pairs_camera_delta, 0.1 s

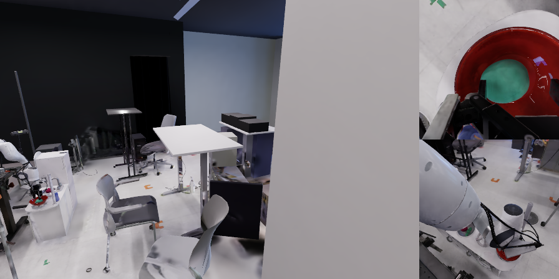R -1812 627 2210, 0 98 18, -95 -5 32, 77. Camera 1276, 0 -96 -26

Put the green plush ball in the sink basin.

position x=+12 y=+20 z=+8 rotation rx=+0.3 ry=+0.3 rz=-1.2 grip=+1
